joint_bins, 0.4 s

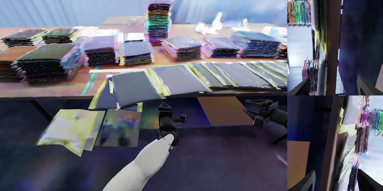R joints 19 -48 -24 110 32 24 32, 551 -459 67, 85 40 -34, 31 15 94, 54. L joints 14 12 -46 -105 -84 47 29, 606 -52 -1, 99 -3 -15, -15 -5 -99, 60. Torso joints -374. Base. Head 0 44. Camera 158 56 513, 73 1 -68, 0 -100 -2

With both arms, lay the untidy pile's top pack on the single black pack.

128 128 128 128 128 128 128 154 105 124 146 123 97 130 117 135 128 128 128 128 128 128
